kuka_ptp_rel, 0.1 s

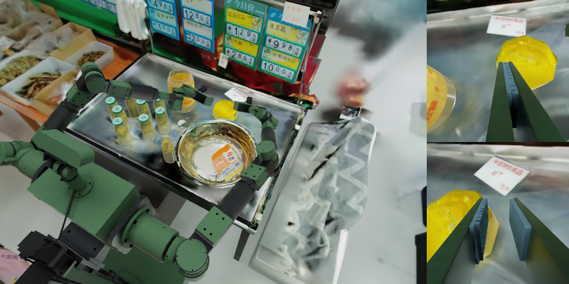R joints -2 80 -26 -34 146 26 -26, 844 -166 106, 61 52 -60, 47 -85 -24, 21. L joints -39 113 67 -69 -121 23 -71, 740 3 170, 70 -10 -70, -14 -99 0, 0. Camera -98 -491 1109, 52 28 -81, 48 -88 0

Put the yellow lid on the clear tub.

R: PTP_REL {A1 0.03, A2 -0.09, A3 0.01, A4 -0.28, A5 0.02, A6 -0.16, A7 0.10}
R: GRIP(20.6)
L: PTP_REL {A1 0.94, A2 0.80, A3 1.16, A4 1.54, A5 -0.63, A6 0.75, A7 -3.61}
